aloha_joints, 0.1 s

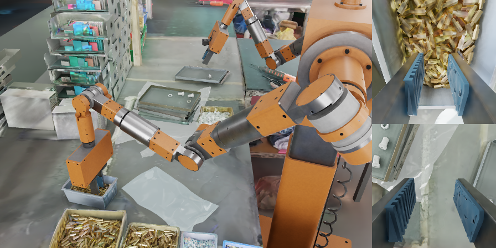R joints 133 -57 -81 -99 42 122 -16, 486 -468 187, 41 15 -90, 34 -94 0, 37. L joints -132 -110 87 -68 18 110 -8, 585 279 53, 1 0 -100, 5 -100 0, 22. Camera 75 867 760, 30 -78 -55, -94 -35 0
[-2.302, -1.928, 1.521, -1.194, 0.321, 1.926, -0.142, 0.25, 2.328, -1.001, -1.415, -1.730, 0.736, 2.126, -0.279, 0.42]

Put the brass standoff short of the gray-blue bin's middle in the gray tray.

[-2.300, -1.925, 1.520, -1.187, 0.319, 1.921, -0.143, 0.24, 2.328, -1.001, -1.415, -1.730, 0.736, 2.126, -0.279, 0.43]
